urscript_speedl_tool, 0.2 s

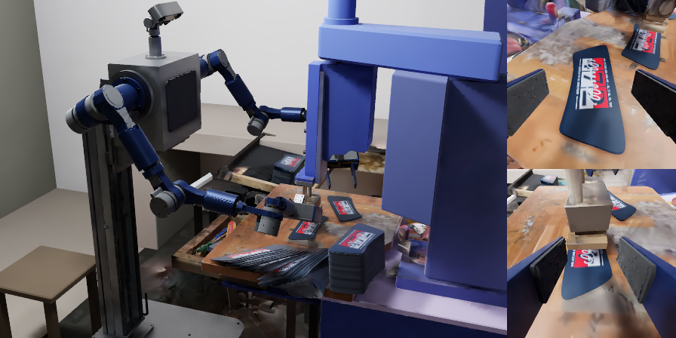R 159 768 1674, 33 50 80, 92 0 -38, 50. L 319 775 1967, 7 52 -85, -100 1 -7, 85. Camera 846, 0 34 94, 100 0 0

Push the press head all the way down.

speedl(in_tool([0.055, 0.003, -0.027, -0.15, 0.29, 0.11]), a=5) # right
rq_move(232) # right
speedl(in_tool([0.000, 0.000, 0.000, 0.00, 0.00, 0.00]), a=5) # left
rq_move(0) # left
